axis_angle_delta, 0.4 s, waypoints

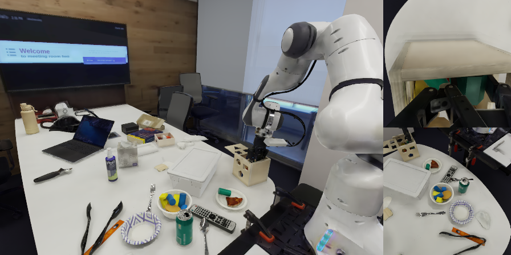R 442 -319 112, 4 18 -98, 26 95 18, 39. Camera -35 572 662, 70 -62 -34, -66 -75 2

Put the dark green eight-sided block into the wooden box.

position: 0.2 -0.3 -0.6; rotation: -0.58 -0.75 -0.32 0.8; gripper: 0.0
